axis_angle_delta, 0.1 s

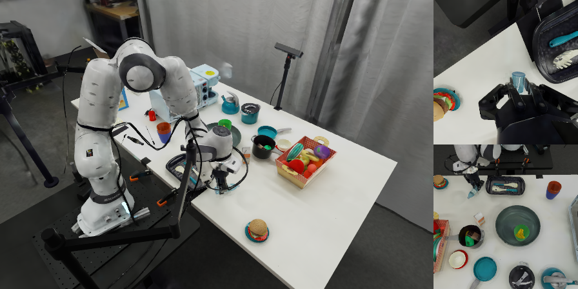R 375 -240 24, -1 0 -100, 51 86 0, 33. Camera -199 -748 977, 55 51 -66, 68 -73 0

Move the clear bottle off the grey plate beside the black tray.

position: -0.1 0.0 0.2; rotation: -0.16 -0.95 -0.27 0.1; gripper: 0.0
